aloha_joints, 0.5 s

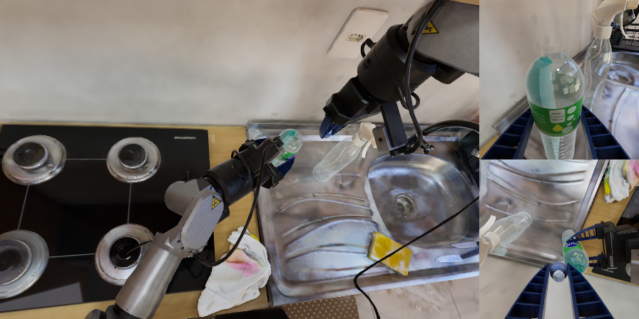R joints 49 -167 -68 -81 50 -75 -64, 427 -119 270, 0 1 -100, -31 95 1, 24. L joints -19 19 -23 -100 -109 -35 -39, 446 -68 137, 50 -84 -20, -86 -51 0, 57. Camera 153 198 711, 42 -23 -88, -11 -97 21
[-0.330, 0.340, -0.395, -1.745, -1.908, -0.612, -0.673, 0.56, 0.857, -2.906, -1.190, -1.416, 0.875, -1.316, -1.123, 0.24]

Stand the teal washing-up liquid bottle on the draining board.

[-0.364, 0.295, -0.542, -1.651, -1.950, -0.459, -0.672, 0.16, 0.931, -2.951, -1.165, -1.426, 0.908, -1.215, -1.107, 0.00]
